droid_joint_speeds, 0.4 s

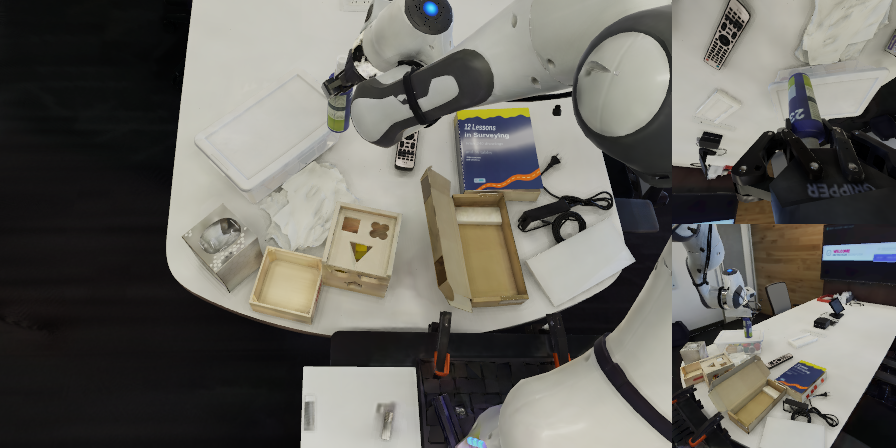R joints -8 34 27 -117 -23 176 -3, 657 267 285, 40 30 -86, -58 82 2, 49. Camera -10 293 1008, 45 -2 -89, -1 -100 1

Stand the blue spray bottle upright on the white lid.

[0.39, 0.08, -0.21, 0.19, -0.01, -0.04, 0.21, 0.91]
